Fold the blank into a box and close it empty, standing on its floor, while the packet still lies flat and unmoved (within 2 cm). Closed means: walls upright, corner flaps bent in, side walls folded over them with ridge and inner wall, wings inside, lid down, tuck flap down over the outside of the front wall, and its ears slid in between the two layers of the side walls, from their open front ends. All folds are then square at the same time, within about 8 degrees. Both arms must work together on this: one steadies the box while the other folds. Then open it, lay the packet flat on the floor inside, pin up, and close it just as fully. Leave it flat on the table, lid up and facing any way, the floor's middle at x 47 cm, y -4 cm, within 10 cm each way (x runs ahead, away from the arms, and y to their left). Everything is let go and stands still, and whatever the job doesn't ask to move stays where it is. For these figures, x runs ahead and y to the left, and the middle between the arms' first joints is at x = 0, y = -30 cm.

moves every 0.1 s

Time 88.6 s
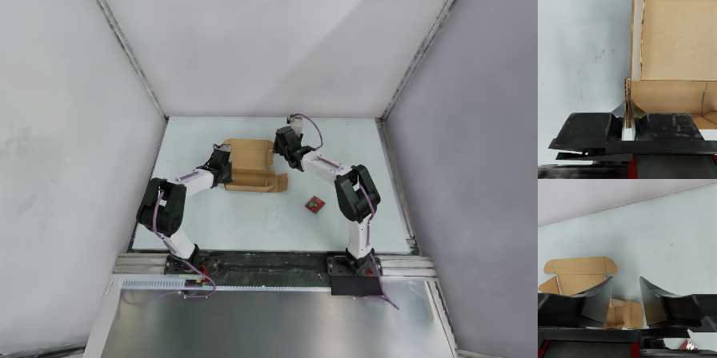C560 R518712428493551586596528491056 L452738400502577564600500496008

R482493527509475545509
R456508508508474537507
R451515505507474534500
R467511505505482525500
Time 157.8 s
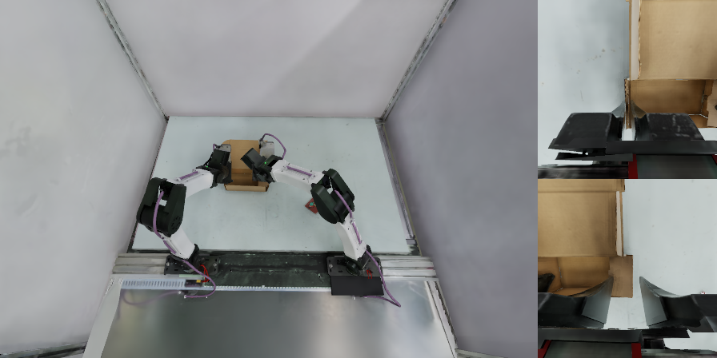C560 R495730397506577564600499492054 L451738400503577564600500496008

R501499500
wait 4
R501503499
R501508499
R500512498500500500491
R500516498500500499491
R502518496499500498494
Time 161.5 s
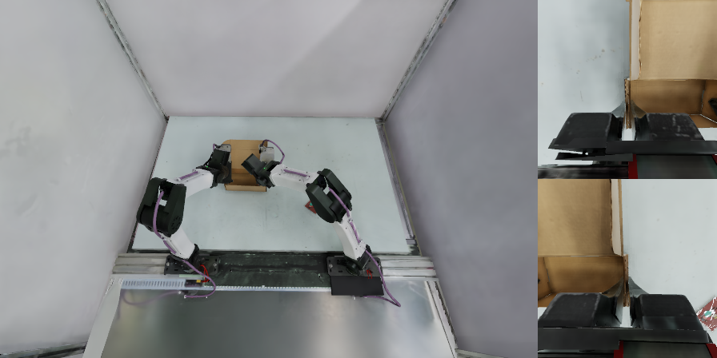C560 R495738397507577564600499491008 L452738400503577564600500496008

R501498500500500500495
R501499500500500500495
R500498500500500500495
R501499500500500500504
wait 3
R500499500500500500525
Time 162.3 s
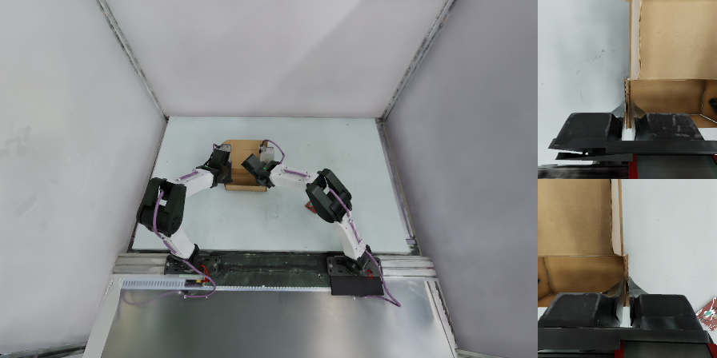C560 R495738397507577564600499491010 L452738400503577564600500496008

R500499500500500500525
R500499500500500500520
hold
hold
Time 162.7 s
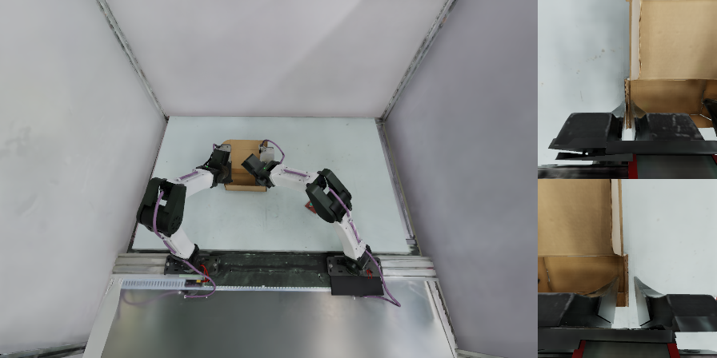C560 R495738397507577564600499491032 L452738400503577564600500496008

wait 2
R500497498505500500500
R500494496510500500500
R499491495515501500500
R494482498520501501500
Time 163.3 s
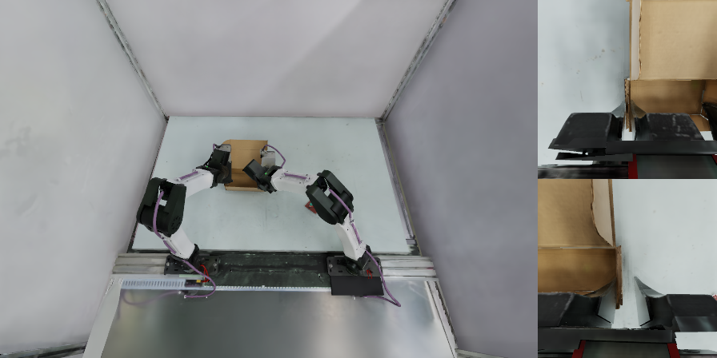C560 R497740393509574566600496492032 L451738400503577564600500496008

R490477502523501502500
R492477504524501503500
R494478504524502502500
R494479503523502502500
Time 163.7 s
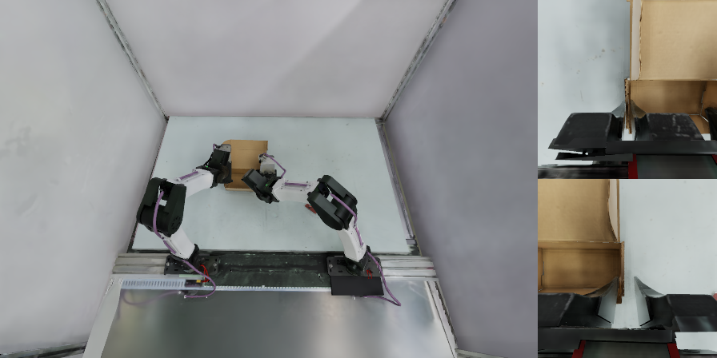C560 R496737392508563577600498492032 L451738400503577564600500496008

R494482503518502502500
R494484504513501502500
R495487505508501502500
R496488505506501502500
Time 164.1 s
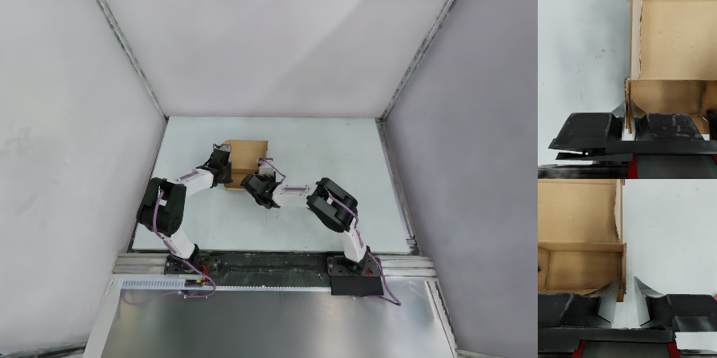C560 R495735391508554584600498492032 L451738400503577564600500496008

R497488505505501502500
R498489504505501502500
R498490503504501501500
R498493502503501501500
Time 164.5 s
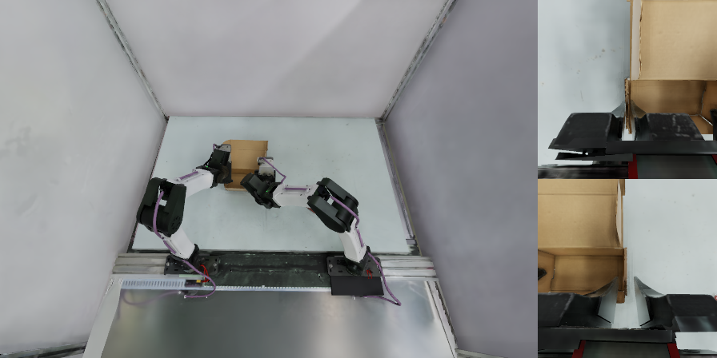C560 R495733392508551586600500491032 L451738400503577564600500496008

R499497501
R499499500
hold
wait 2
R499501500500500500492
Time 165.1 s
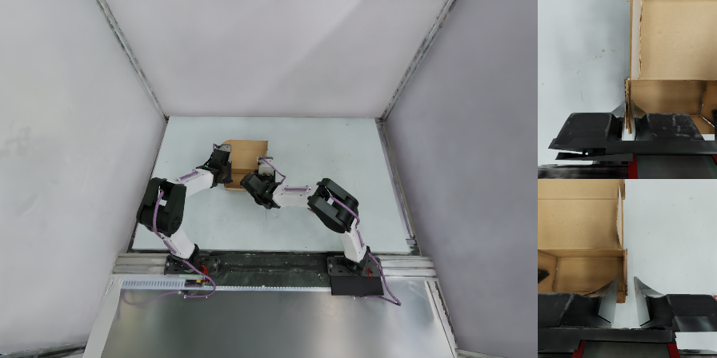C560 R495732392508550586600500490032 L451738400503577564600500496008

R499501500500500500492
R499501500500500500484
R499501500500500500485
R500501500500500500486
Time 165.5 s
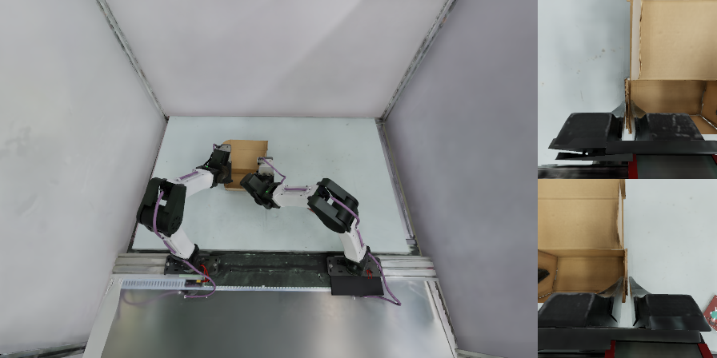C560 R495732392508550586600500491014 L451738400503577564600500496008

R500501500500500500490
R500501500500500500493
R500501500500500500493
R500500500500500500495
R500501500500500500495
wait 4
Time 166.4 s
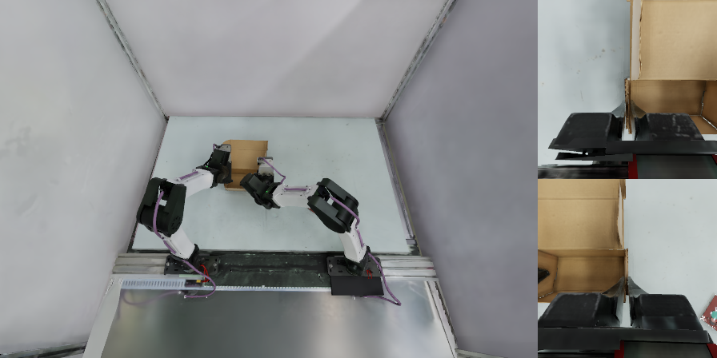C560 R495732392508550586600500491008 L451738400503577564600500496008

L500500500500500500519
L500500500500500500519
L500500500500500500516
hold
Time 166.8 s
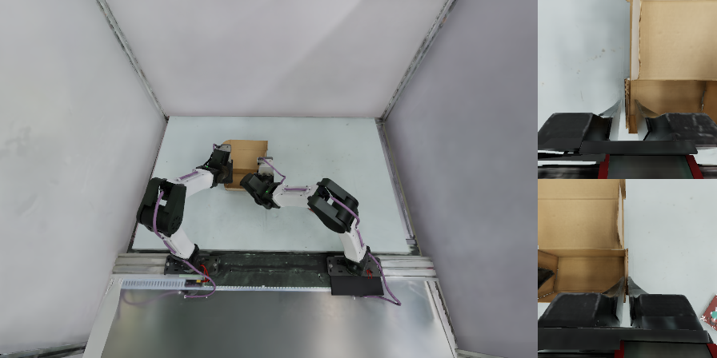C560 R495732392508550586600501491008 L451738400503577564600500496026

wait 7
L499492494498500501500
L497484488495501502500
L500472489496502500500
L504462492499503498500
L504462486501502492500
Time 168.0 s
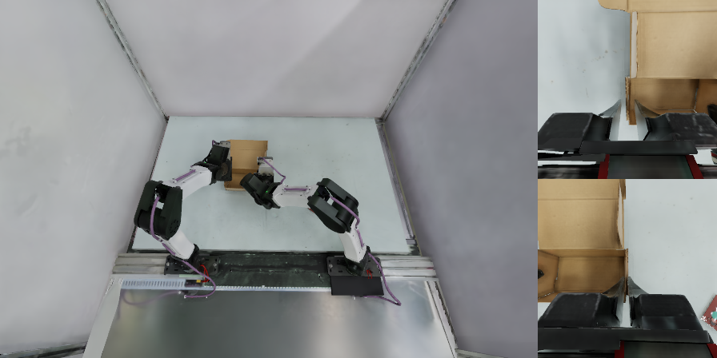C560 R495732392508550586600501491008 L451731399503578563600500495026

L503468477501502487500
L503481462500501483474
L504493451500501480474
L507511452499501480484
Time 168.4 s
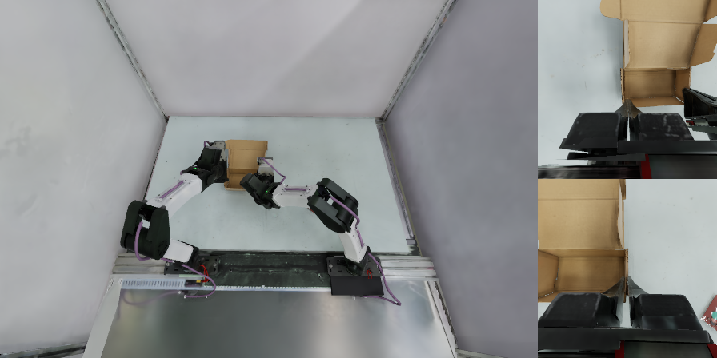C560 R495732392508550586600501491008 L453723390514573567599487493000

L513518462500501479500
L513525479499501482500
L510526488498500486500
L506523495499500489500
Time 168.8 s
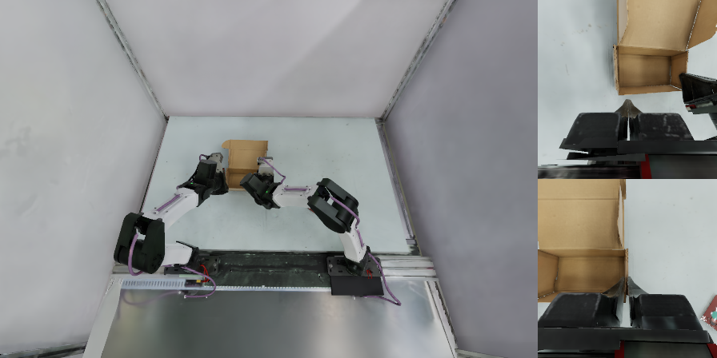C560 R495732392508550586600501491008 L455728383523572566597475493000

L504519497499500491500
L502518500497500494500
L502515503496500497500
L502512504497500498500
